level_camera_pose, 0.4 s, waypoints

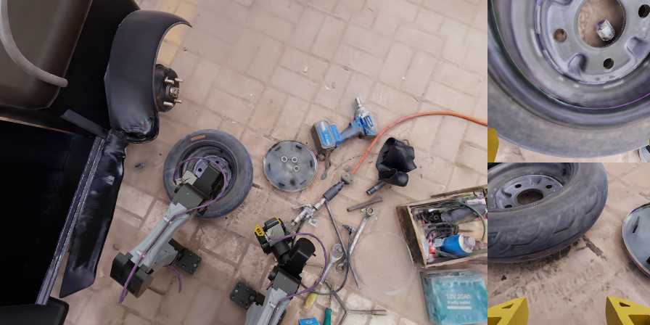R 57 1143 31, -42 48 77, 88 2 47, 42. L -131 1142 138, 8 98 20, 55 -21 81, 87. Camera 1295, -1 98 21, 100 1 0
R514786258458548577588502547042 L467785285508598520555479581087

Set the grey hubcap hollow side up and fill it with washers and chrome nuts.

R514786258458548577588502547043 L459787280506599516541483590093
